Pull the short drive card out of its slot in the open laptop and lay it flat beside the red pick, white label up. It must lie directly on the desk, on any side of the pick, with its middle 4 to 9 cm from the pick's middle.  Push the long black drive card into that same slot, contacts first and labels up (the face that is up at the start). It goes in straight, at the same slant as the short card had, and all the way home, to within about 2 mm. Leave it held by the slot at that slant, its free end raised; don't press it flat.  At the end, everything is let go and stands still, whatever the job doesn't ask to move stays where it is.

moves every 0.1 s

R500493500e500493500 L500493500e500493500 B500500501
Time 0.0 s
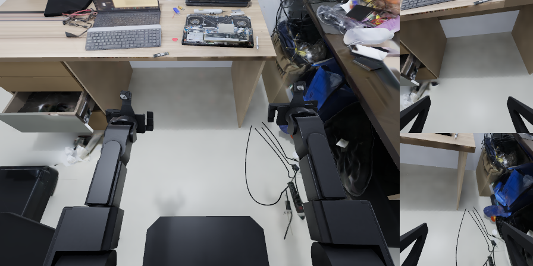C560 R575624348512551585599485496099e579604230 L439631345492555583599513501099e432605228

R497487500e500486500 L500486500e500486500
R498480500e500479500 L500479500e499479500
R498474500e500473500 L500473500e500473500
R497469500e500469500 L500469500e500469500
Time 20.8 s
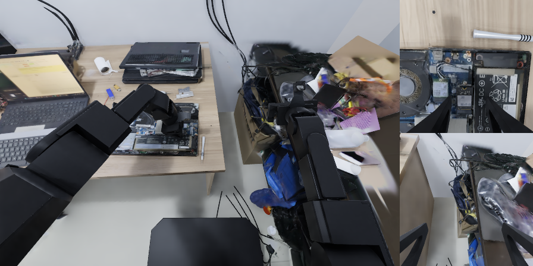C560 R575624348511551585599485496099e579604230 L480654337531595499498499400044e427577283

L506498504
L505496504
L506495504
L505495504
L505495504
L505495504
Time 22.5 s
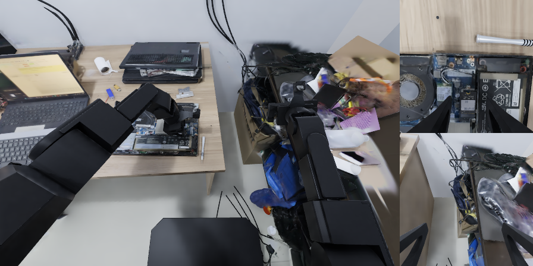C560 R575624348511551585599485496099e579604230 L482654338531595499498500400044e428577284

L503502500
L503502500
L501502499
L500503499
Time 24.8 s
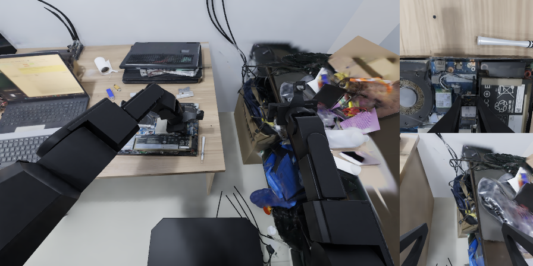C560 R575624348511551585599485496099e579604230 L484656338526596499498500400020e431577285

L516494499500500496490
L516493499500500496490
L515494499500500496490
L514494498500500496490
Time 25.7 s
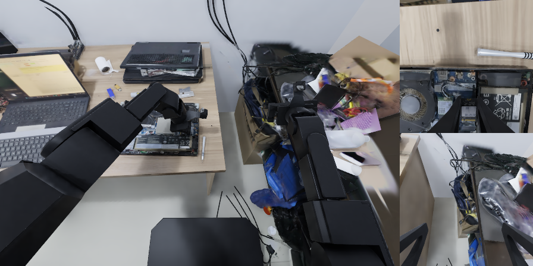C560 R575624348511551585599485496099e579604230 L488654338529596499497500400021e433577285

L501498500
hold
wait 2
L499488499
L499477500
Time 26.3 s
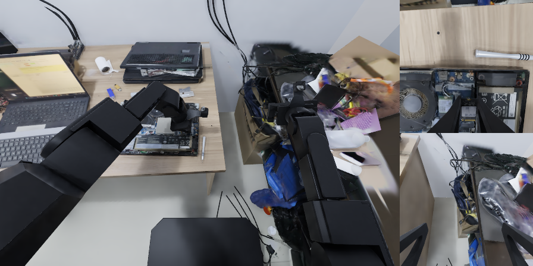C560 R575624348511551585599485496099e579604230 L489651338530596498497499400021e432578285

L488472504501494500490
L472477503499488502490
L449490503498481503490
L439499504497476504490
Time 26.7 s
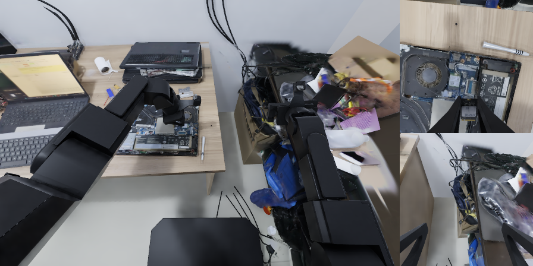C560 R575624348511551585599485496099e579604230 L479642340528596502516497401021e426581279

L435501504496474505490
L437501504496474505490
L439499505496475505490
L438500504496475505490
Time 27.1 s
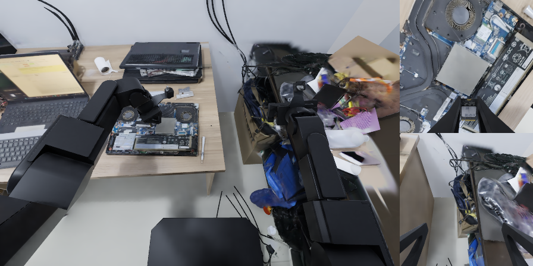C560 R575624348511551585599485496099e579604230 L456642343520598505551494414021e418583271

L436502504496474505490
L435504502495474505490
L436507501495474505490
L436510501494474505490
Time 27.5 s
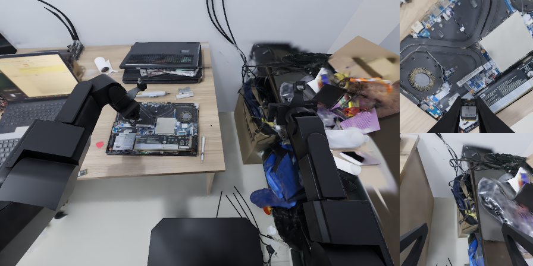C560 R575624348511551585599485496099e579604230 L434642347514599507578494437021e412582269

L434510500493474506490e483485502
L433510501493473506490e484482507
L431504506495474507490
L435504506495474506490
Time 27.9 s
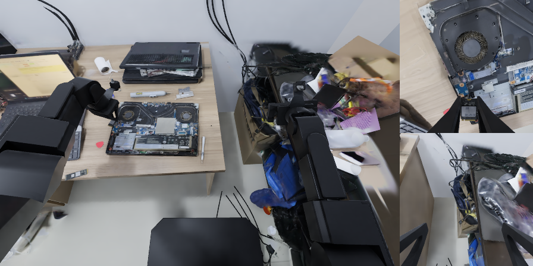C560 R575624348511551585599485496099e579604230 L412646348505600504595496469021e407576271

L446514501495479505490
L454522498495483504490
L471529493494490503490
L486523489494495502490
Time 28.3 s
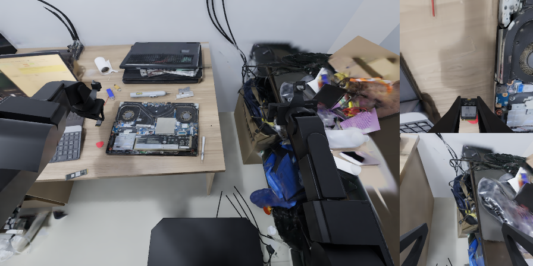C560 R575624348511551585599485496099e579604230 L396652351500600504599500489021e408567281

L501518488494499500490
L502514492496501500490e503508502
R499498501 L497513494497500501490e504500508
L498514497
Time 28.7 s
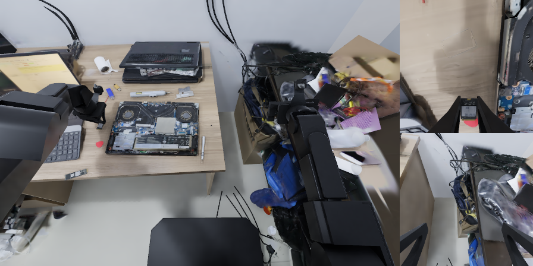C560 R575622348511551585599485496099e579604230 L396654349501600501599499489021e410563285

R500504501 L499514496
R500502501 L501514497
R500501501 L501512499
R500502500 L501512499
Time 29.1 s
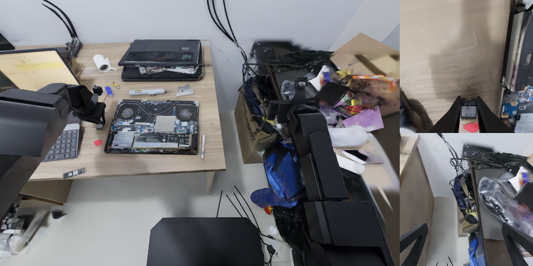C560 R574620347511552585599485496099e579604230 L396654349501600500599499490021e410562286

L501512499
L501509499
R502500501 L500505500
R502499501
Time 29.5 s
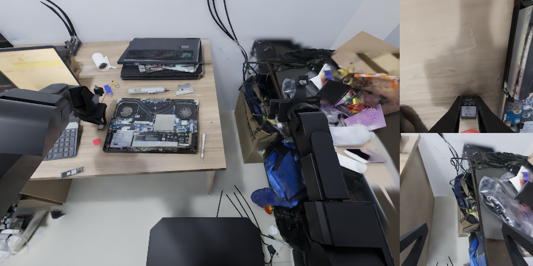C560 R574619347511552585599485496099e579604230 L397655349501600500599499490021e410562287

R502498501 L498500500
R502498501 L498500500
R502499501 L498501499
R502499501
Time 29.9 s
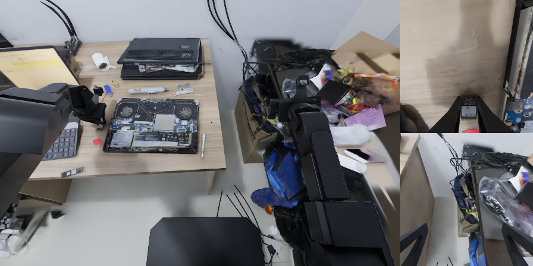C560 R574618347511552585599485496099e579604230 L397655349501600499599499490021e411561287

hold
hold
hold
hold
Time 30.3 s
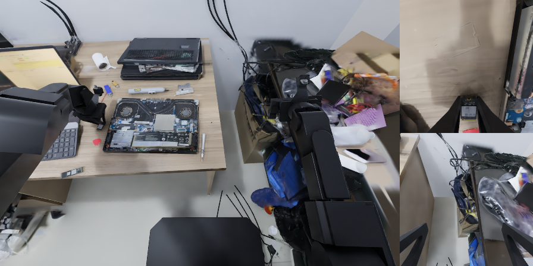C560 R575618347511552585599485496099e579604230 L396655349501600499599499489021e411561287

hold
hold
L500500500500500500514
L500500500500500500512
L500499501501500500515
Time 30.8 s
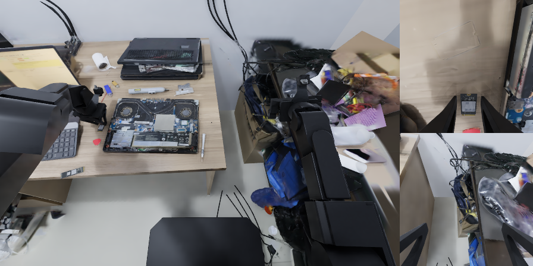C560 R575618347511552585599485496099e579604230 L397654348500600498599500489032e410562286

L500498501501500500507e494518483
L499491501e489527472
L496484497
L488477492503489501500
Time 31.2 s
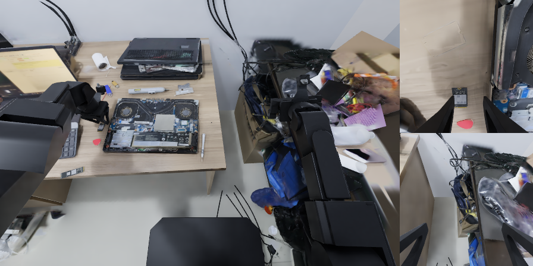C560 R575618347511552585599485496099e579604230 L399651347501600496600499491037e409571278

L486474487504478501500
L488483477505472501500
L489490471504468501500
L490492468503466500500
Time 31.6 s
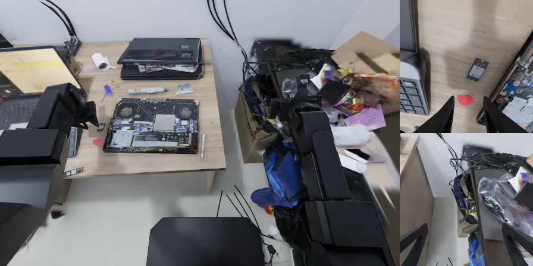C560 R575618347511552585599485496099e579604230 L394645337500600497594502535037e407583262

L492492469503465500500
L496494470503466500500
L498497469503466499500e504516473
L496499467502465499500e501513475
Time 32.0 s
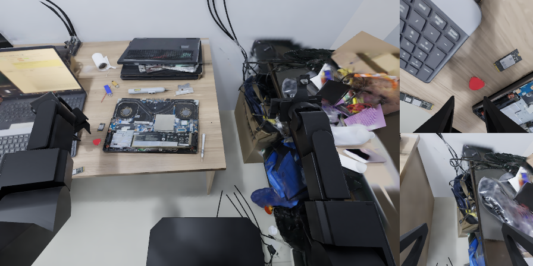C560 R575618347511552585599485496099e579604230 L392643325501600499563500578037e410590252

L492499465501466500500
L490500465501466500500
L494503465501465499500
L495505465501465499500
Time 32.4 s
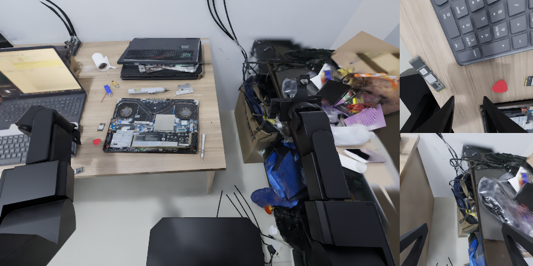C560 R575618347511552585599485496099e579604230 L388643312500600499517501599037e412594246

L494505465501465499500e501507482
L491507465500466499500e503507483
L490509466500468500500
L493516477501480500500
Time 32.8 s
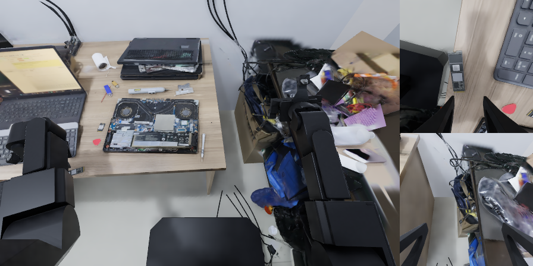C560 R575618347511552585599485496099e579604230 L384645301498600500472500596037e415596242

L501524488501493498500
L506517494501497496500
L503508495500497497500
L497502496
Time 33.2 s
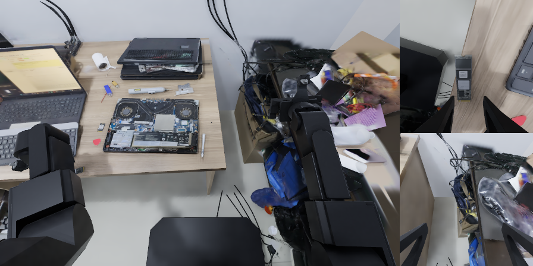C560 R575618347511552585599485496099e579604230 L386650299500600500469500595037e420599241

L497502497
L498502497
L499502497
L499501498
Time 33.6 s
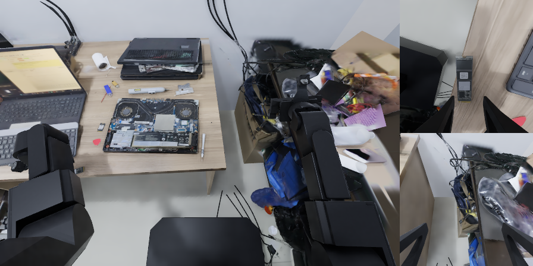C560 R575618347511552585599485496099e579604230 L386650299500600500468500595037e420599241

L498501498
L498501498
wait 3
L499503499500501500496
L498506498
L497508496
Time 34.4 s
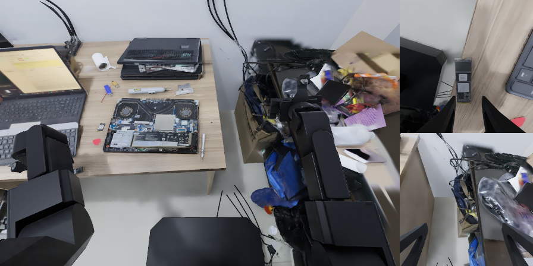C560 R575618347511552585599485496099e579604230 L385651299500600501469499595034e420599241

L498509495
L501508496
L502509496
L503511496
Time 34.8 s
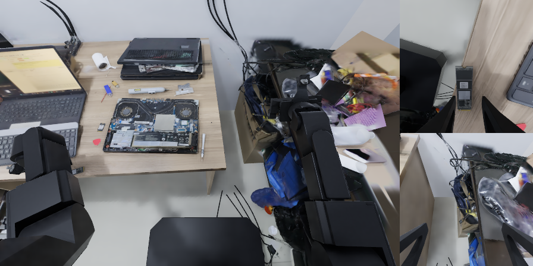C560 R575618347511552585599485496099e579604230 L383652298499600501468498595034e420599241

L503510496
L505507498
L504505499e507503502
L504504499e507503502
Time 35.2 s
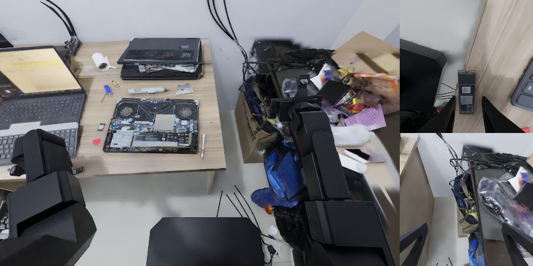C560 R575618347511552585599485496099e579604230 L383654297500600501468499595034e421600240

L505505499
L504504500
L503503500
L502502500
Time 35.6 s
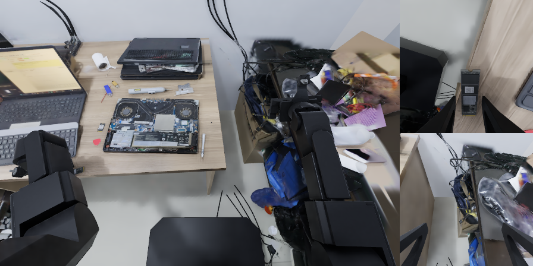C560 R575618347511552585599485496099e579604230 L384654297501600501468500595034e422600240

L502502500
hold
hold
L500502501
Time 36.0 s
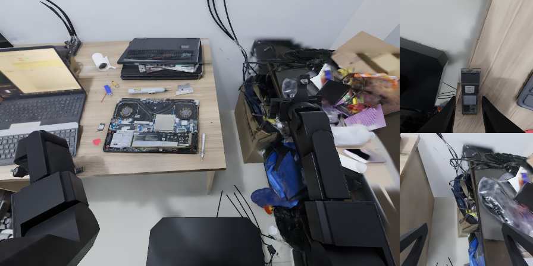C560 R575618347511552585599485496099e579604230 L384655297501600500469500595034e423600241

L499504501
L500504502
L501503503
L501502504
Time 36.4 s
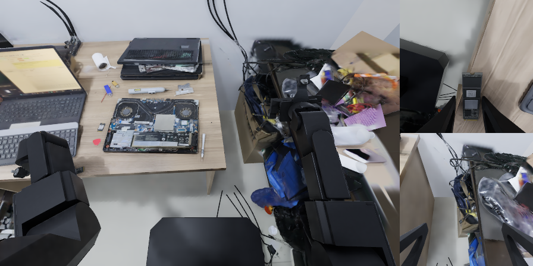C560 R575618347511552585599485496099e579604230 L383656296500600499469501595033e423600241

L501502503
L501502503
L501502503
L501502503500501499476
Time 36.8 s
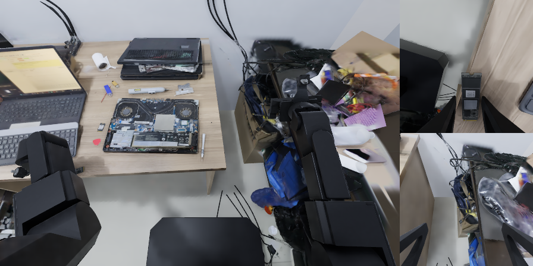C560 R575618347511552585599485496099e579604230 L383656296500600500469500595028e423600241

L502502503500501499476
L501502501500500499487
L501502501500500499489
L501502501500500500489
L501502501500500500489
L502497501
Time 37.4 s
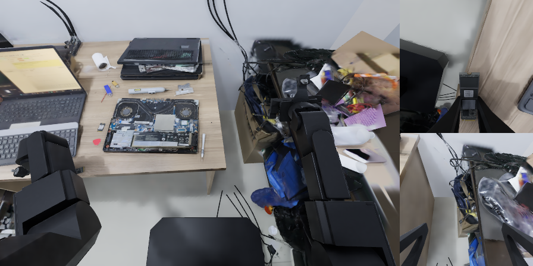C560 R575618347511552585599485496099e579604230 L384656297500600500469500595021e423600241

L502492501
L499482501
L494472501
L488478499501501504490e489498494
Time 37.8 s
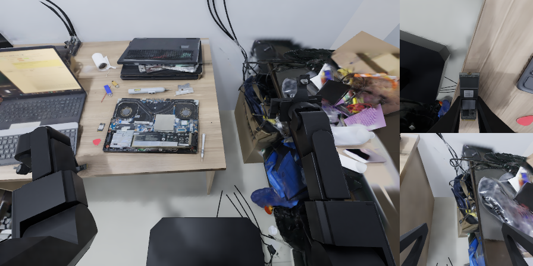C560 R575618347511552585599485496099e579604230 L387651298504600499469502595021e421599241

L484488498501501505490e495500497
L495497499
L496497501
L496497501
L497497501
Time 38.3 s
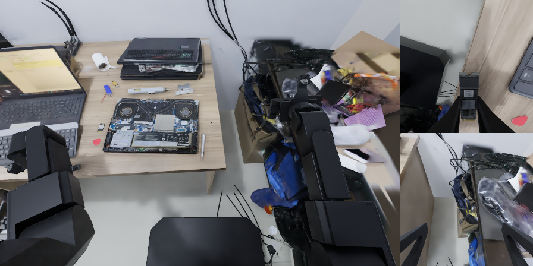C560 R575618347511552585599485496099e579604230 L385649297501600500469501595021e420599240

L497498500
L497499500
L498501499
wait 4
L512491504499514501490
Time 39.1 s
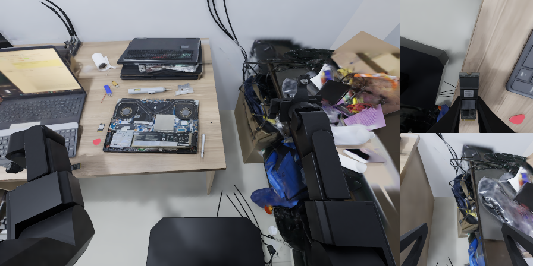C560 R575618347511552585599485496099e579604230 L386648298503600501471500596021e418598239

L523481508499527502490
L521475508499537510490
L521473513501538510490
L539483519503539505490
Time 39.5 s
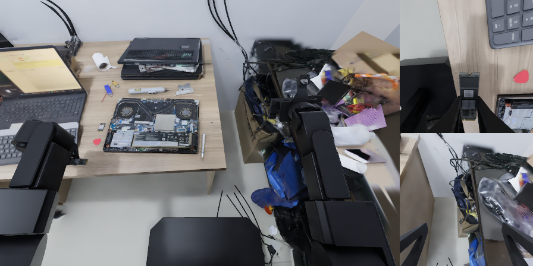C560 R575618347511552585599485496099e579604230 L396640302498600502516499599021e402590235

L546492517503541504490
L545496515503539504490e490493504
L547497516503539503490e487489511
L544495517503541505490
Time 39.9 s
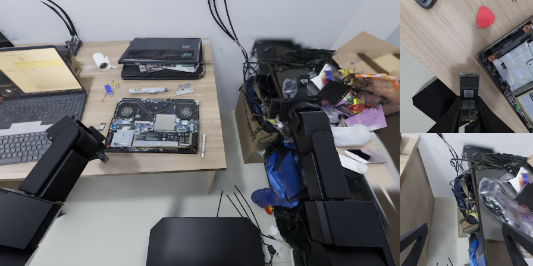C560 R575618347511552585599485496099e579604230 L415639308496600507567498574021e399588236

L543493520504539504490
L546493522504539503490
L545493522504539502490e489484529
L542495521504539502490e488481531
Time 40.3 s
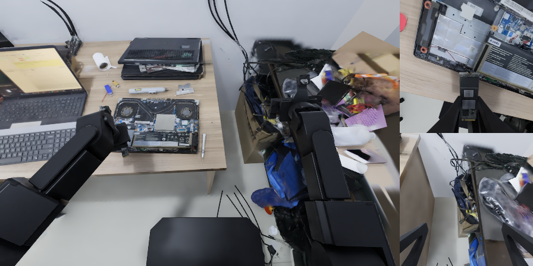C560 R575618347511552585599485496099e579604230 L434638315501599513596496526021e398585243

L536494522505540505490
L540498520504538502490
L542502518503538500490
L538504519503537500490
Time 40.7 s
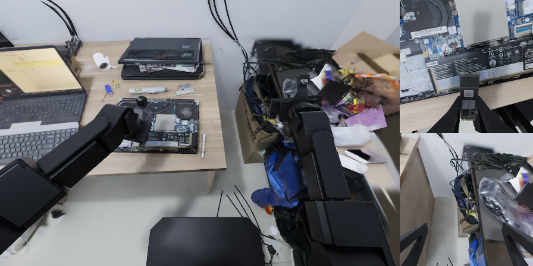C560 R575618347511552585599485496099e579604230 L452636322510598518595497468021e397579254

L537506520503536500490
L538507520502536499490
L542507520502536499490e519486544
L540507521502536499490
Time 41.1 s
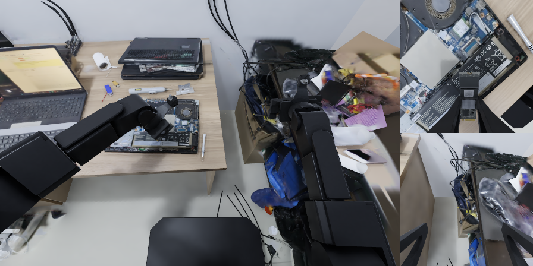C560 R575618347511552585599485496099e579604230 L469637328522596514562497422021e403574268

L539507521502536500490
L537509523502535500490
L538509523503536500490
L529513522503529501490
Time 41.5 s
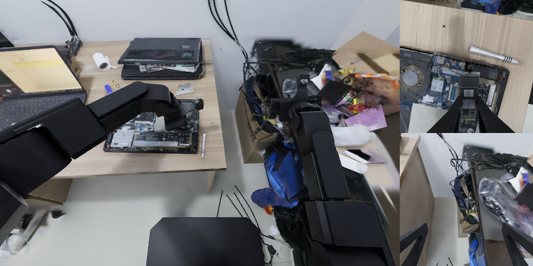C560 R575618347511552585599485496099e579604230 L487639334533594503512499401021e415568285

L522516520502522502490
L505520512500511504490
L495519508500501504490
L488513505
